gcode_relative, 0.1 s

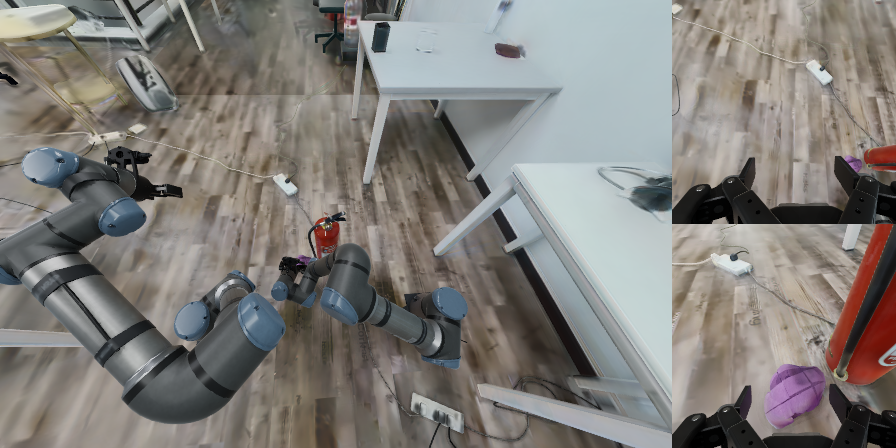R 326 161 159, 71 -12 -70, -22 -98 -5, 88. L 368 519 724, 48 4 -88, 5 -100 -2, 88. Camera -108 -2 1287, 51 -6 -86, -7 -100 3

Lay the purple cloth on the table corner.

T1 G91 G1 X-0.3 Y-0.4 Z-2.0 A-0.2 B-0.1 C0.0 S87.6
